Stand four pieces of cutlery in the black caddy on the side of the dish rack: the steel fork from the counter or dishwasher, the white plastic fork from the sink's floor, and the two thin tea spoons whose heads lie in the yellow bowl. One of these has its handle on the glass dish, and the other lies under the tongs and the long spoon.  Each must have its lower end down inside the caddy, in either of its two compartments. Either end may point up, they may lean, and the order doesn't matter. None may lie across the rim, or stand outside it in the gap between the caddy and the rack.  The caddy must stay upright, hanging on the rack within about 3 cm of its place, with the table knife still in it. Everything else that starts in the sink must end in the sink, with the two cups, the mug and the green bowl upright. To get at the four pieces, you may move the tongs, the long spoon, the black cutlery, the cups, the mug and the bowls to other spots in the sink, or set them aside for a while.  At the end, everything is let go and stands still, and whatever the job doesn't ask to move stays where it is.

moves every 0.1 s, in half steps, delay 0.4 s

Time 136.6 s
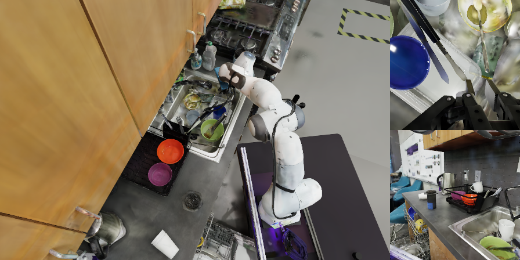C563 R537821478464593502472487595022e580717367

R482512522498502513500
R483510521498502513500
R484508519498504513500
R486508520498504513500
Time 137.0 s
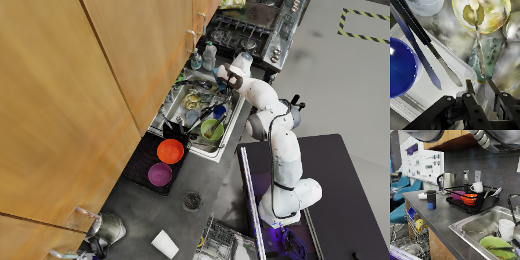C563 R534826481463593501471487595022e579722370

R488504516498504513500
R491500513498504513500
R492496512498504513500
R493494510499504511500
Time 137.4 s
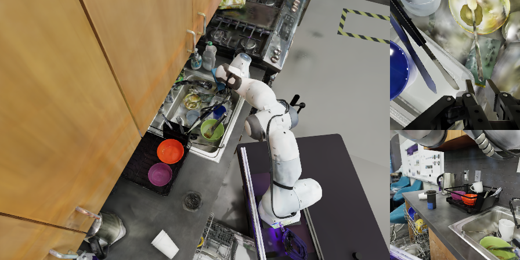C563 R533829483463593501471487595022e578725372

R494494508499504511500
R494494508499504511500
R496494507500502509500
R499498506499500506500
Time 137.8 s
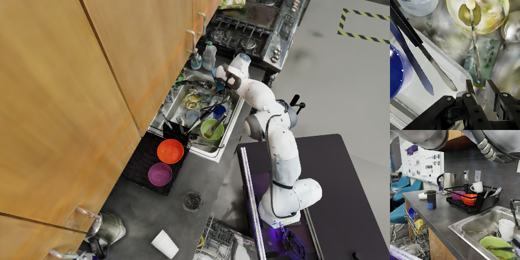C563 R532830483462593501471487595022e578727373

hold
hold
hold
hold
